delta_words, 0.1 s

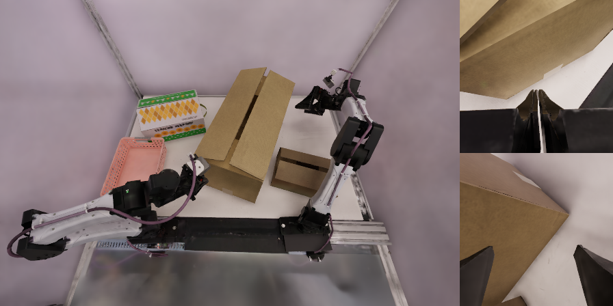R 343 684 645, -66 45 61, 71 64 30, 86. L -86 624 255, 68 44 58, 65 1 -76, 0. Camera 838, 0 87 50, 100 1 0

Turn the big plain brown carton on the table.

R left 5 up 28 away 19 tipaway 8 ccw 6 tipleft 8 open 1 L right 0
